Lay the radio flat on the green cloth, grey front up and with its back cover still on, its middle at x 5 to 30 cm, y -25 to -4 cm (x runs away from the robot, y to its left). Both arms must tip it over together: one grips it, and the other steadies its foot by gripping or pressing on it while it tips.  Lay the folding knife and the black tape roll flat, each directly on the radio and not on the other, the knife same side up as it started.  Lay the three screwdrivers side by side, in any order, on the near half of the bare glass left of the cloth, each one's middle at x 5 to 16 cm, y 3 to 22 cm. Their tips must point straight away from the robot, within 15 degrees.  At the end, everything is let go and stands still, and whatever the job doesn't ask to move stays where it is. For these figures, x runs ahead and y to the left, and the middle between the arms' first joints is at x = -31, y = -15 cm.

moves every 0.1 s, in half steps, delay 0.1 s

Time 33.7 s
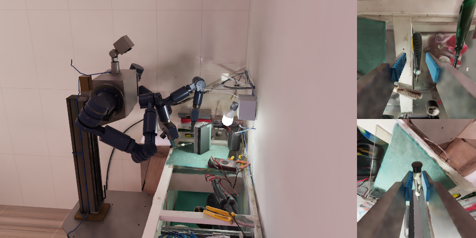C520 R489692664519595526453485587015e462669600 L520700739483599497509505600036e474657742

R495500507
hold
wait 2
R499502526515508505490e484516506
R499500576544524516490e449548515
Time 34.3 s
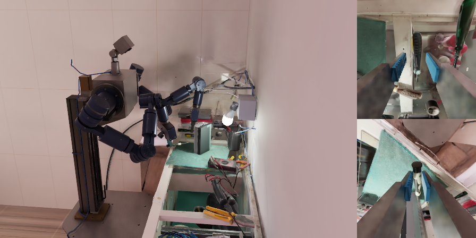C520 R488692667517594530453481586015e459672602 L520700739483599497509505600036e474657742

R506498600562536522490e424566524
R511496571548532517490e433552519
R507498525519514506490e471520509
R500500504
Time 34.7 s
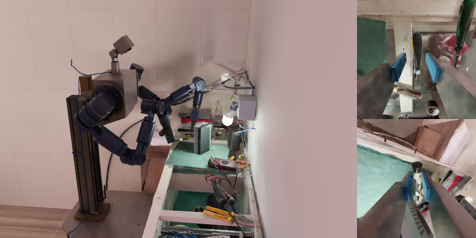C520 R489692682516581556475448582015e448681605 L520700739483599497509504600036e474657742

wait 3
L500500498e500500500
L503500490500494496500e496504498
L504498478499488492500e490512497
L503496468497484488500e485516495
